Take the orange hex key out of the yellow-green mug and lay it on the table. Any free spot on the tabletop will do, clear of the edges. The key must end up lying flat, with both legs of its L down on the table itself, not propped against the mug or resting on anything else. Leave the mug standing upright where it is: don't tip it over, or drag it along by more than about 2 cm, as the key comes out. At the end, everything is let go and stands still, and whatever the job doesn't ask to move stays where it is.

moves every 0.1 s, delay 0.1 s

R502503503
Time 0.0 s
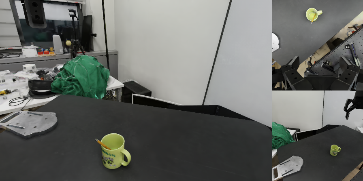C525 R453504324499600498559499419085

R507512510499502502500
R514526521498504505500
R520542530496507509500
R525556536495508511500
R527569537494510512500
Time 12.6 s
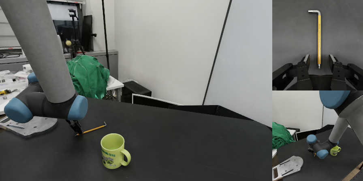C525 R435615390529594518554500416047

R500481499500500500531
R500481500500500500519
R500481499500500500507
R500481499
R500482499
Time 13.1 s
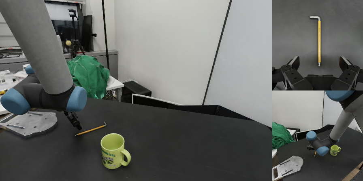C525 R435608390529594518554500416085

R500488499
R500494499
R500498498
R500498499
R500498499
hold
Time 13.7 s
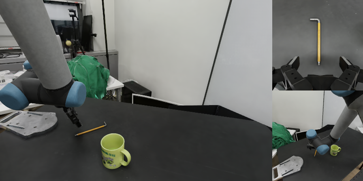C525 R435605390529594518554500416085

hold
hold
hold
hold
hold
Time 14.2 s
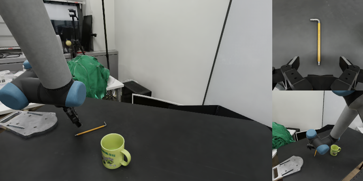C525 R435604390529594518554500416085

hold
hold
hold
hold
hold
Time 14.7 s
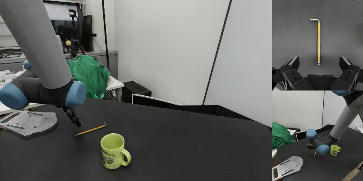C525 R435604390529594518554500416085

hold
hold
hold
hold
hold
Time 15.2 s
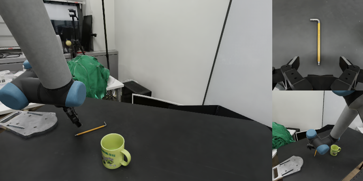C525 R435604390529594518554500416085

done
